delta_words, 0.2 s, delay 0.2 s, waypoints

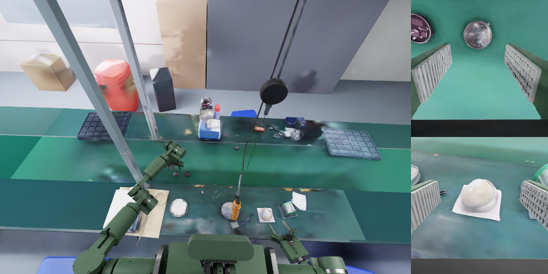R 418 1155 330, -21 42 88, 97 0 23, 82. L -202 1192 703, -1 99 13, -100 -1 -5, 60. Camera 1249, 1 77 64, 100 -1 0

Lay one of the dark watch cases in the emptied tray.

R left 1 down 1 tipaway 0 open 3 L right 1 down 12 near 3 tipaway 0 close 7
